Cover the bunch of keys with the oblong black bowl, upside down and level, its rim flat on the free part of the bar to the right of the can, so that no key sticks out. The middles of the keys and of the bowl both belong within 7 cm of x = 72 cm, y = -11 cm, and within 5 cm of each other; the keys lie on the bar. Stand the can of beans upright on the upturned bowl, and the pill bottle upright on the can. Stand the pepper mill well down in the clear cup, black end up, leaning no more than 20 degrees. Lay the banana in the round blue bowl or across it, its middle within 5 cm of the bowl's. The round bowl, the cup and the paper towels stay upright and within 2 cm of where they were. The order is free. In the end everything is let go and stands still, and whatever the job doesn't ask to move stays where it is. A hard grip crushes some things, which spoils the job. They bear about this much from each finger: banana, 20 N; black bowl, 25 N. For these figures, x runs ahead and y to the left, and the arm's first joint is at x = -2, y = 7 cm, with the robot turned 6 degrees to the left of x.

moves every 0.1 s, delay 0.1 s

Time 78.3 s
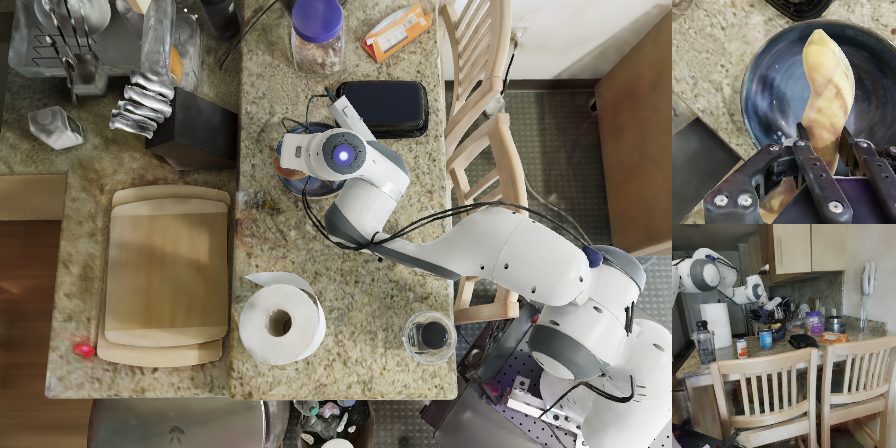C577 R486789354481594530557535426030e596712266

R500521503
R500516503
R501513504
R501512504
R501512504
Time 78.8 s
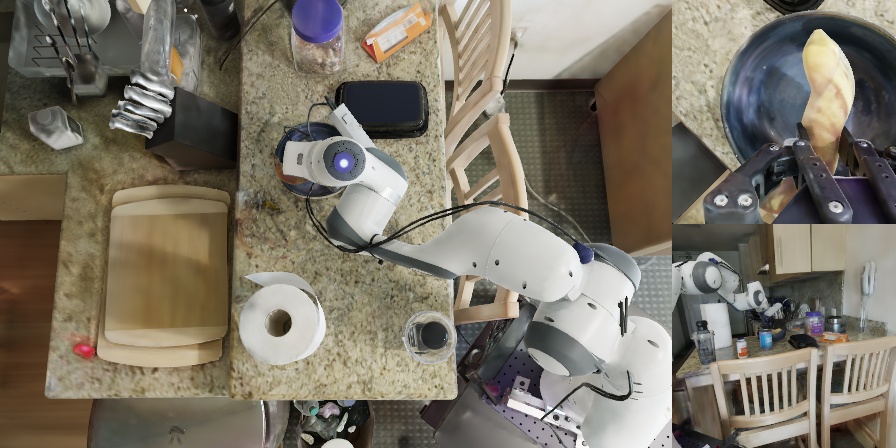C577 R487797354481594530559535427030e595714267

R500512503
R500513503
R499513502
R499512502
R499508502
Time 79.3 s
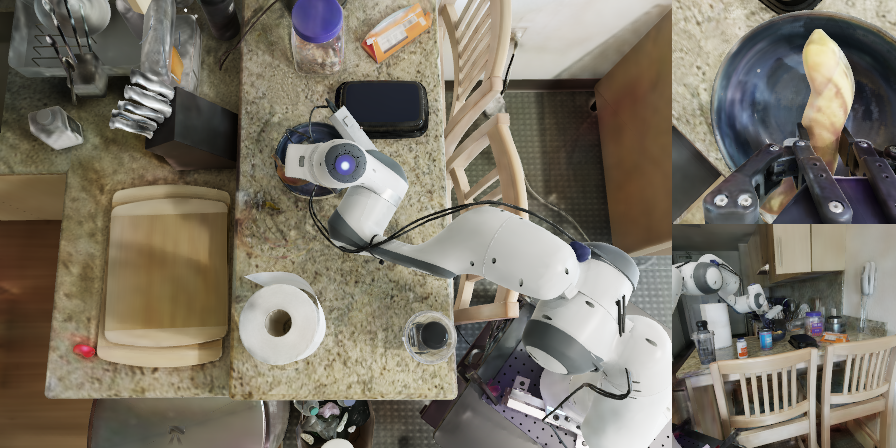C577 R487801354481594530559535427030e594714268

R499505502
R499503502
R499502502
R499502502
R499502502
R499501502
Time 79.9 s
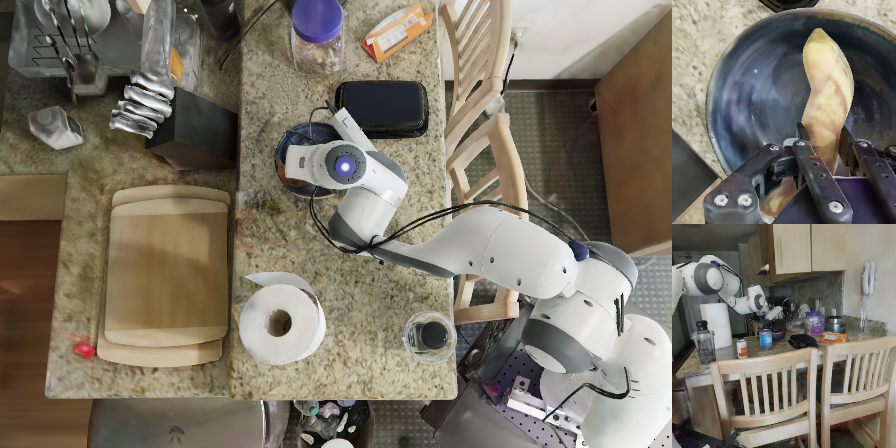C577 R487803354481594530559535427030e594715268

hold
hold
hold
hold
R499499500500500500512
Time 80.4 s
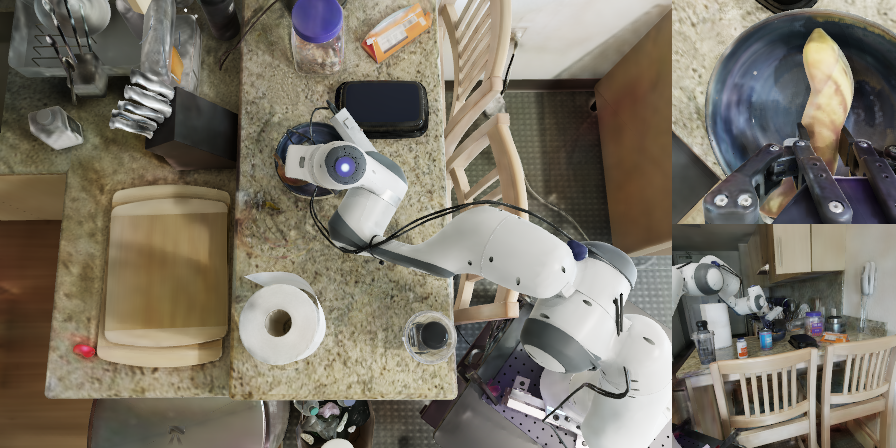C577 R487803355481593530558535426030e594715268

R499499500500500500512
R499499500500500500510
hold
hold
hold
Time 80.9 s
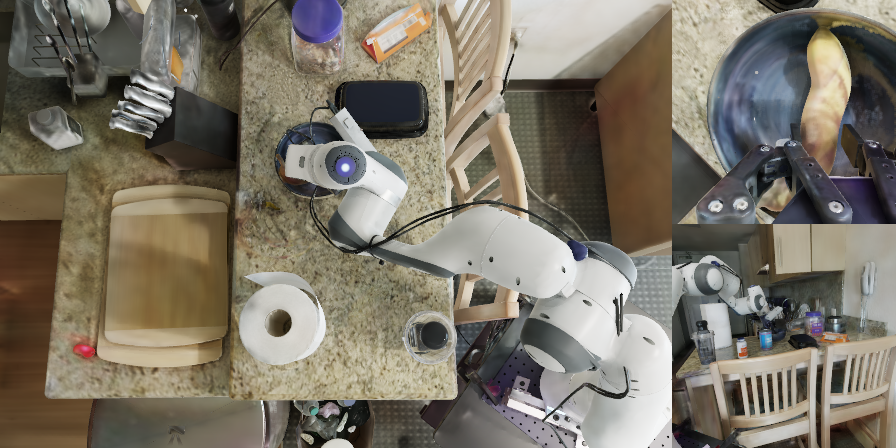C577 R487803355481593531558536427042e594715268

R502478497500502501500
R505455493499505501500
R510443489498509503540
R516438484496512503540
R521451480493516504540
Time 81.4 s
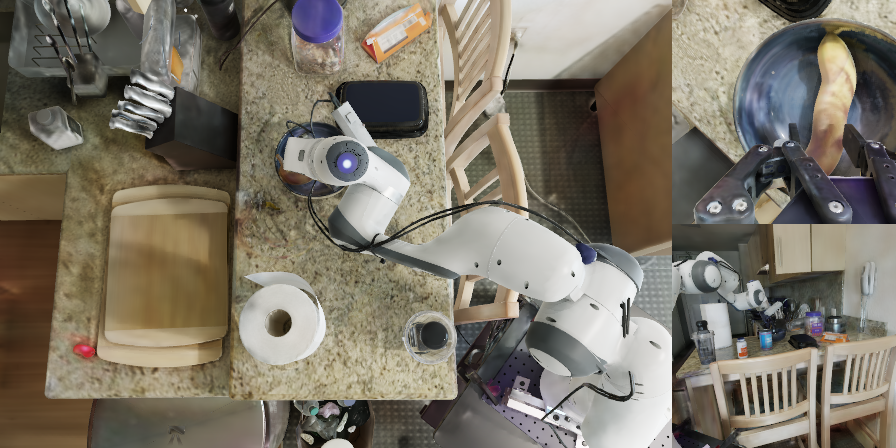C577 R487792356479592533552539424050e596712266

R525466477491519505534
R529481476490522506524
R533490476490524507515
R536494477490525507505
R537493477490525507500
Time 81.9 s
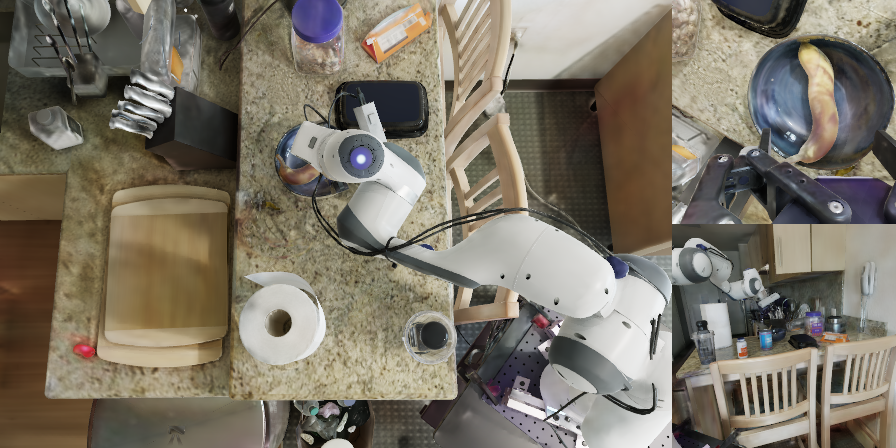C577 R492779352479592532528537411089e602705261

R536491476491525508500
R535490476491525508500
R535490476491525509500
R534490476491525509500
R533490476491525509500
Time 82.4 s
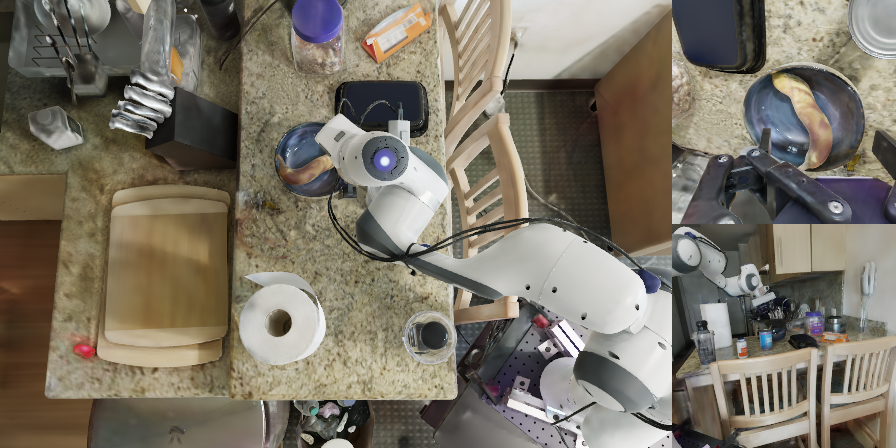C577 R501775348480593530494530405089e608699255

R533491476491525509500
R532491475491525509500
R532491475492525509500
R531491475492525509500
R531491475492525509500
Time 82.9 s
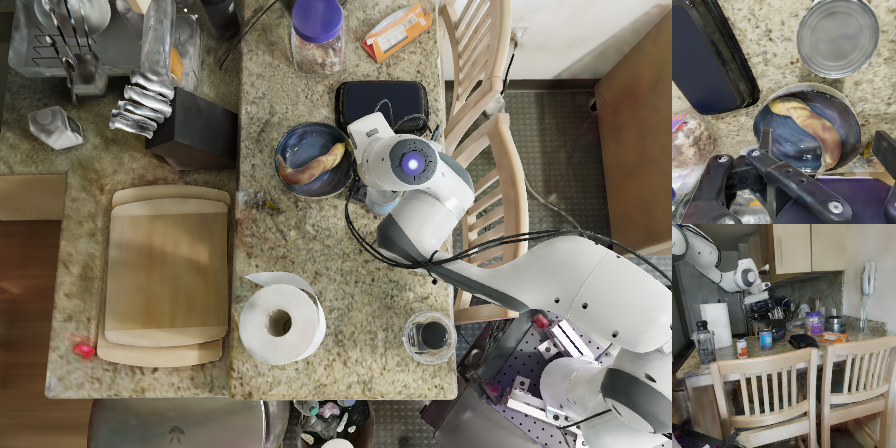C577 R511770343480594529461519410089e616694249

R531491475491524509500
R531492476491524509500
R531500476492522508500
R531509477492520507500
R524511479494513505500
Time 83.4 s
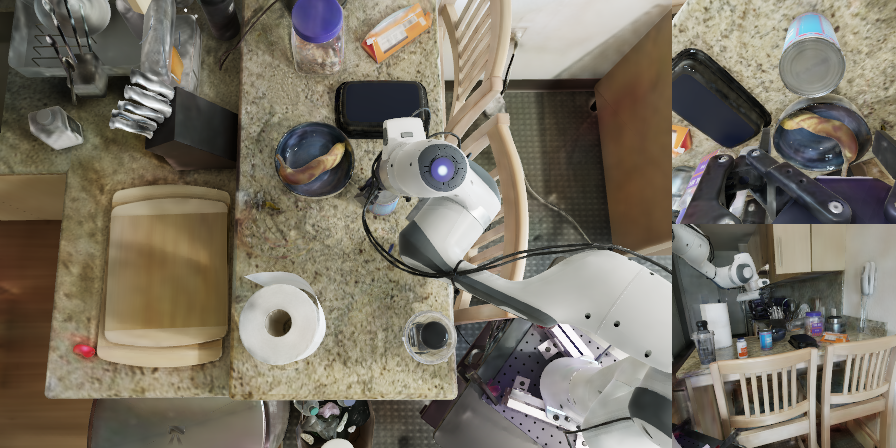C577 R520766339479594528433507426089e623690242

R519516483496508504500
R514518485497504503500
R512519487497502503500
R511518488498501502500
R510515489498501502500
